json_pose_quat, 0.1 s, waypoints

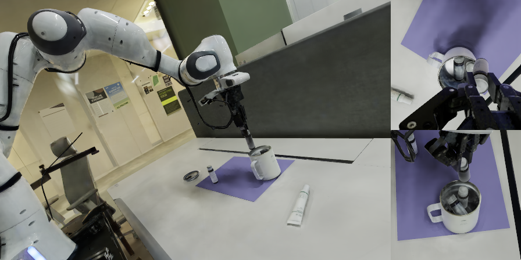R 691 -115 181, -3 -1 -100, 81 58 -3, 22. Camera 180 -693 407, 48 86 -19, 77 -51 -39
{"arm": {"position": [0.691, -0.115, 0.181], "rotation": [0.010, -0.456, -0.890, 0.013], "gripper": 0.022}}

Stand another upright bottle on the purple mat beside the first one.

{"arm": {"position": [0.652, -0.056, 0.189], "rotation": [0.051, -0.588, -0.807, 0.027], "gripper": 0.000}}
